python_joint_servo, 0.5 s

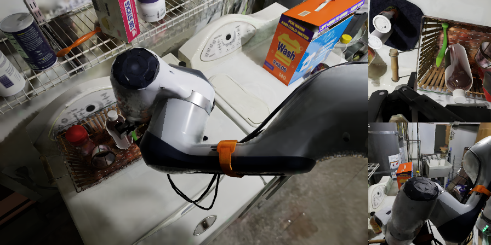R joints 31 22 28 -95 -29 129 33, 443 579 252, 34 13 -93, -61 78 -12, 82. Camera 70 474 813, 55 -2 -84, -5 -100 -1
arm.servo_j([0.548, 0.381, 0.489, -1.664, -0.508, 2.256, 0.580])
arm.gripper.move(0.082)

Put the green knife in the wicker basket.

finish()
